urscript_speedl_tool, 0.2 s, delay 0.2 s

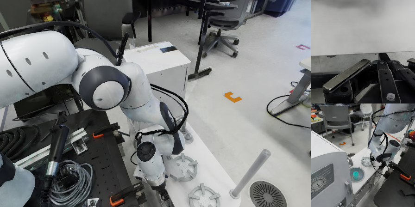R 33 894 321, 20 98 -7, 43 -15 -89, 0. Camera 865, 0 70 72, 100 0 0

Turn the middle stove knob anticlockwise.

speedl(in_tool([-0.001, -0.008, 0.011, 0.00, 0.00, 0.00]), a=5)
rq_move(255)
